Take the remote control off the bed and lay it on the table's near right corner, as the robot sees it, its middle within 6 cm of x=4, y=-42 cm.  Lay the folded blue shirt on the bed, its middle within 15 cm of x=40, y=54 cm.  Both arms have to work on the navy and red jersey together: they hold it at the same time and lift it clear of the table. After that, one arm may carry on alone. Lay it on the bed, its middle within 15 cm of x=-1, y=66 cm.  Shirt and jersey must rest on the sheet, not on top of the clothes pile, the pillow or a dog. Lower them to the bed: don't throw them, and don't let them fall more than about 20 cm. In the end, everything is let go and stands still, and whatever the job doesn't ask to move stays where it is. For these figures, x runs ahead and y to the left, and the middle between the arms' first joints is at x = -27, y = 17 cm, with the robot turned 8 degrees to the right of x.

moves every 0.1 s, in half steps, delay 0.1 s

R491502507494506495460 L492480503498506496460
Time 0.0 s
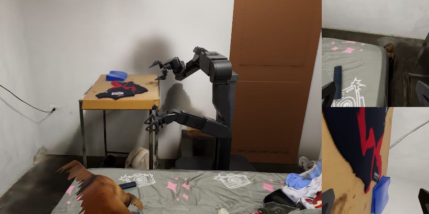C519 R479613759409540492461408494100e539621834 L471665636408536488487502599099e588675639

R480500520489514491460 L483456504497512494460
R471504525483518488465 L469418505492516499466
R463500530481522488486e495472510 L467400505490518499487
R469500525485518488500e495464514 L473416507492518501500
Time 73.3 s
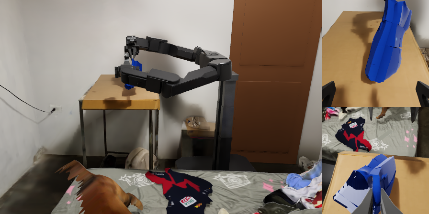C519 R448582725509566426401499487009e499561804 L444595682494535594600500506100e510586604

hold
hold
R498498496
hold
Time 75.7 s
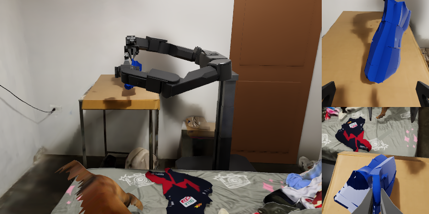C519 R448582725510567426401499487009e499561804 L444595682494535594600500506100e510586604

hold
hold
hold
hold
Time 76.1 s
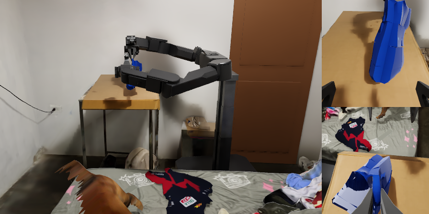C519 R448582725510567426401499487009e499561804 L444595682494535594600500506100e510586604

hold
hold
hold
hold
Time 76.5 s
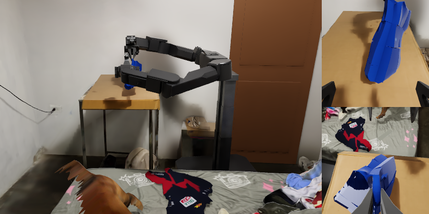C519 R448582725510567426401499487009e499561804 L444595682494535594600500506100e510586604

hold
hold
hold
hold
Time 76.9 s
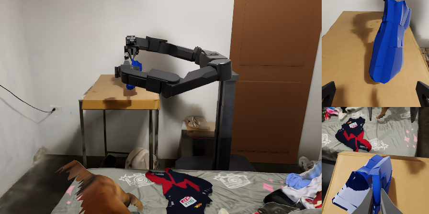C519 R448582725510567426401499487009e499561804 L444595682494535594600500506100e510586604

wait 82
L507518515504498500500
L513536527508498501500
L532552545510502499500
L531552551508500501500
L533534548510504503500
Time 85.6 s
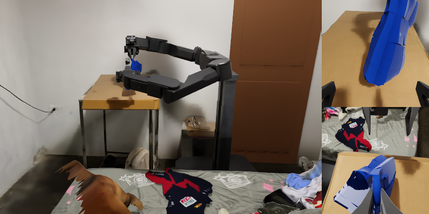C519 R448582725510567426401499487009e499561804 L445603687490531595599500510100e510594604

L525524555508504501500
L512520562
L515518568504506502500
L515508550504506502500
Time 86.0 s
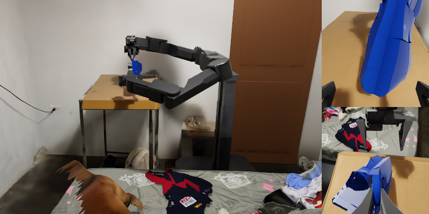C519 R448582725510567426401499487009e499561804 L446610696489528595599500512100e510601605

L509502535
L503500532
L504500537e490520523
L506502537e492520523
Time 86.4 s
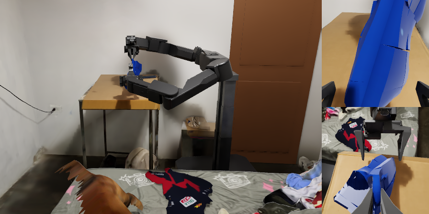C519 R448582725510567426401499487009e499561804 L447612702490527596599500511100e509604609

L503502528
L502502520
L500502518
L500502520
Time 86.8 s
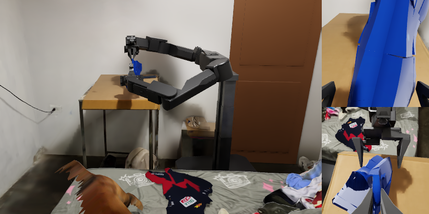C519 R448582725510567426401499487009e499561804 L447613707490527596599500510100e507606612

L500502520
L500502516
L501502508
L500502504
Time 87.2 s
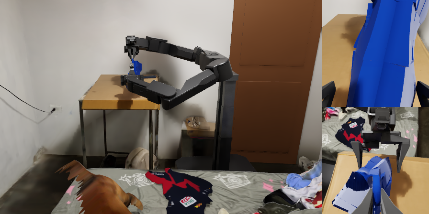C519 R448582725510567426401499487009e499561804 L447613709491527596600500509100e506607614

hold
L500502504
hold
hold
hold
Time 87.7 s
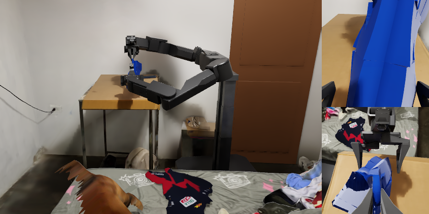C519 R448582725510567426401499487009e499561804 L447613710491526596600500509100e506607614

hold
L498500500500500500460
L498500500500500500460
L498500500500498500460
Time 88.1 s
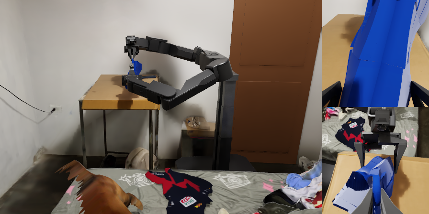C519 R448582725510567426401499487009e499561804 L447613710491526596600500509074e506607614

L498500498500498500460
L502500498500500500460
L502500498500500500460
L500500498500500500461
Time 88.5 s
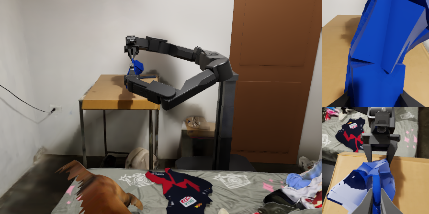C519 R448582724510566426401499487009e499561804 L447613711491526596600500509039e506607615

L500500498500500500462
L500498498500500500462
hold
hold
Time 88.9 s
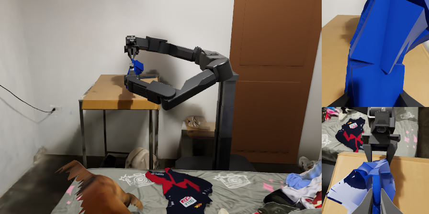C519 R448582724510566426401499487009e499561804 L447613711491526596600500509039e506607615

hold
hold
hold
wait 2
R500500500500500500540
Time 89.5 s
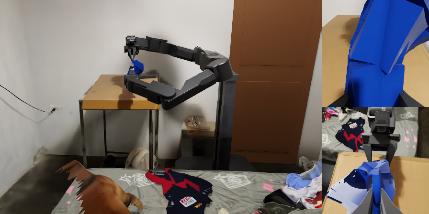C519 R448582724510566426401499487009e499561804 L447613711491526596600500509039e506607615

R500500500500500500540
R500500500500500500533
R500502500500500500512 L503498506
L503500506
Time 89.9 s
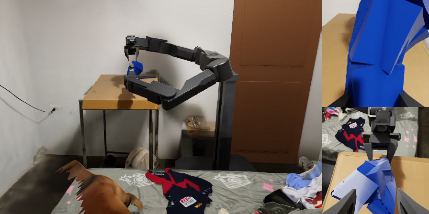C519 R448582724510566426401499487049e499560804 L447613710491527596600500510039e506607614

L501500506
L502500504
hold
R491490527500510500500
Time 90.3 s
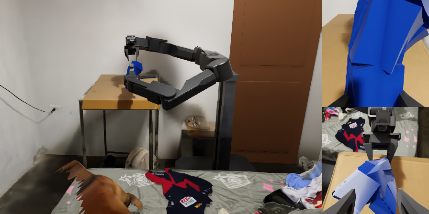C519 R448582724510566426401499487049e499560804 L447613710490526596600500510039e506607614

R483478553500522500500
R481472566500524502500
R485474573500522502500 L502496478496496502490
R483480565502524500500 L504494458490492503490
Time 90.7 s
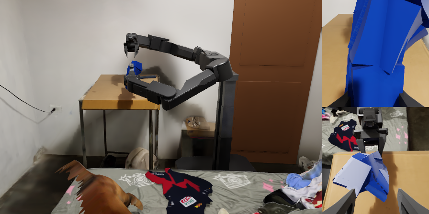C519 R444577733500566425400499500049e503559809 L447613710490527596599500510038e507607613

R486480557502520500500 L511492451489494505490
R494490536502510502500 L514486441487494505490
R499500512 L516480439485492507490
R500506504 L517474431483492510490
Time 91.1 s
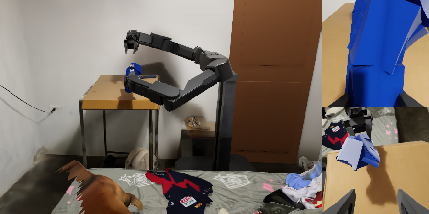C519 R442574741492566425401499510049e507558814 L447614699483535592599502517038e511605606

R502506504 L515480453489496509490
R502506504 L512480457489494507490
R502506504 L515484447485492507490
R500504504 L519474432483492508490e539482456
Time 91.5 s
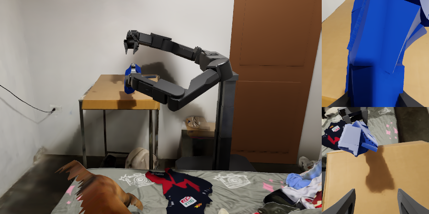C519 R442574741492566425401499510049e507558814 L449613688476544587597508523038e517601598

R500502504 L510480445489494507490e530490467
L509474455493494507490
L513482447485492507490
L517474431483490510490
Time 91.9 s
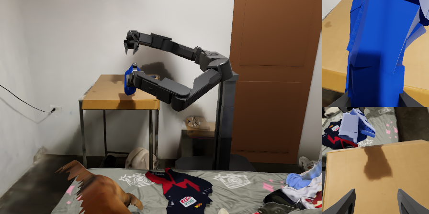C519 R442574742491566426401499511049e507558814 L450611676470552580595513527038e523599591

L510478445489492509490
L511484453489494507490
L512486445485492509490
L513480431481490510490
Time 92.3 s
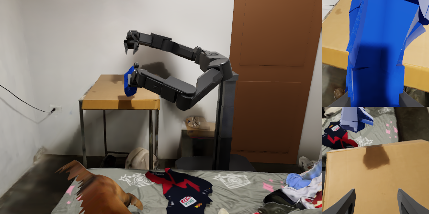C519 R442574742491566426401499511049e507558814 L452610664463558573593519532038e529595585

L508482442487492507490
L507488450489492509490e528496483
L508498444483492508490
L515500435483490508490
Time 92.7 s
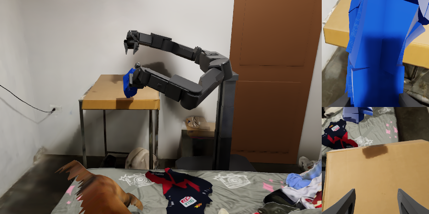C519 R442574742491566426401499511049e507558814 L452609651456564563589527536038e536592580

L510502445487490505490
Re502490498 L511506453487492505490
Re502490498 L507516446483490508490
L512522439483490506490
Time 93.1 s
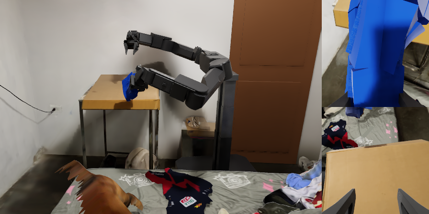C519 R442575742491566426401499511049e508557814 L453611639448568552585535539038e542591577

L513514449487492505490
L508516457487492505490
L509526455483490506490
L512536445483488506490
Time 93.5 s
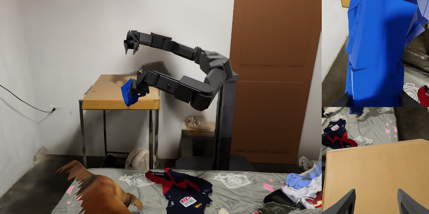C519 R442575742491567426401499511049e508557814 L454616628443572540581542541038e548591574

L510522457487492505490e529514491
L510524463490494503490e523516492
L504532460487492507490
L509548455483490504490
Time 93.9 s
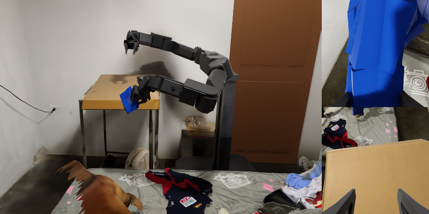C519 R442575742491567426401499511049e508557814 L454623618438573528576549542038e553594572

L510530465488492503490
L509528471489494505490
L503540466485492507490
L513558455486490503490
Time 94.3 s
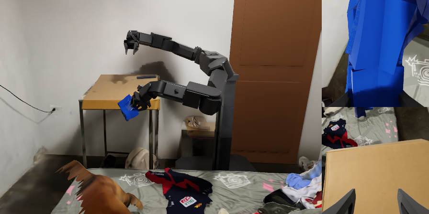C519 R442575742491567426401499511049e508557814 L454631610433573516571557541038e556595571

L509538469490494503490
L511538473490494501490
L505546466483492504490
L512564459484490502490
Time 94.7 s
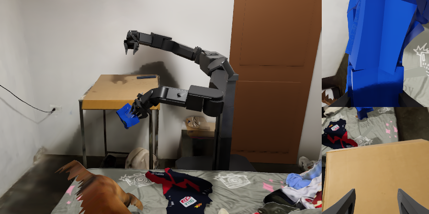C519 R442575742491567426401499511049e508557814 L454639601429571504566563541038e559597571

L513548475490494499490
L511544475490494499490
L500546462485492505490
L506566456486490503490
